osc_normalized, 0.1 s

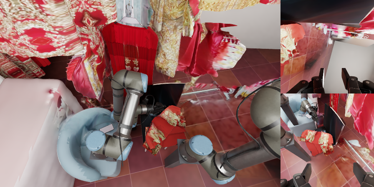R 293 -710 1232, 19 58 -79, 95 -32 0, 88. L 351 -147 796, 27 -92 -28, 27 -21 94, 40. Camera -191 47 1896, 52 1 -85, 4 -100 1

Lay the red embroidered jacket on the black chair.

done
